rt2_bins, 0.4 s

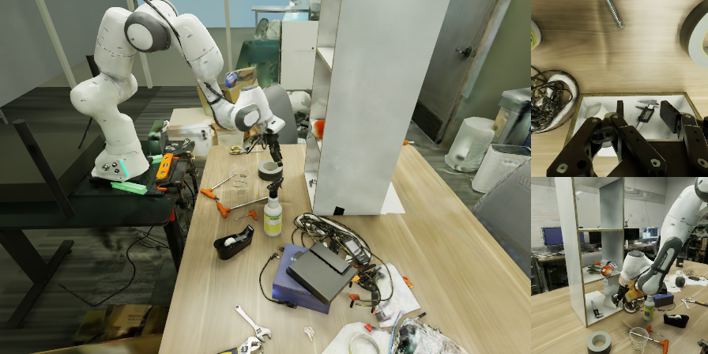R 630 39 190, 36 -1 -93, 0 100 -1, 46. Camera 579 -1000 872, -1 80 -59, 100 1 0

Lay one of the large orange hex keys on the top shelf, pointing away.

0 96 110 117 127 143 144 107
